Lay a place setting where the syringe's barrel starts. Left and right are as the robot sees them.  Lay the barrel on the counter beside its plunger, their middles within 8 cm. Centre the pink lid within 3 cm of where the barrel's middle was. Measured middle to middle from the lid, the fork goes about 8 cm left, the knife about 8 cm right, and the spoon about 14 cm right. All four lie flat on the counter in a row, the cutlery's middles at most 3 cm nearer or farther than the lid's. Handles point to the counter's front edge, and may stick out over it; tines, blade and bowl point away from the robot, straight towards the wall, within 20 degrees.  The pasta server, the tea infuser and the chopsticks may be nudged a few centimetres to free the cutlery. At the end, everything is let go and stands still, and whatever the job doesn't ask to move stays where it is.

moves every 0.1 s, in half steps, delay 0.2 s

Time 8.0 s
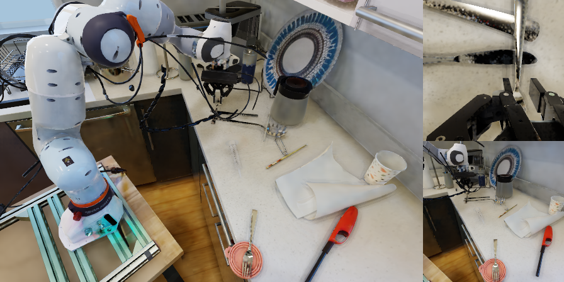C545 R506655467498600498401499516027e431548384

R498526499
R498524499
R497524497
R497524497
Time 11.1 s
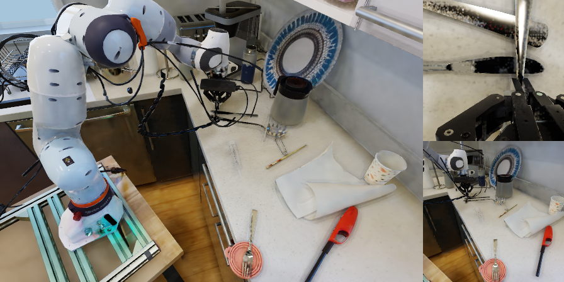C545 R506662467500600500401500516007e432548385

hold
hold
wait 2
R502492501
R502482501
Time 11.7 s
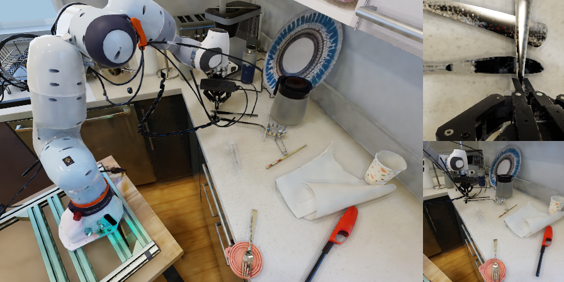C545 R506662467500600500401500517007e432548385

R502460501
R502440501
R500422500
R497412497
R494428493
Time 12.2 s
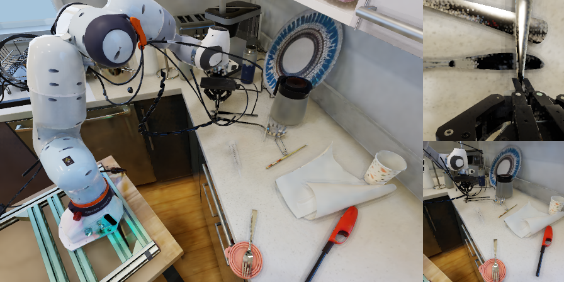C545 R506659468501600500402501517007e431548385

R492450494
R492472494
R492484494
R493488496
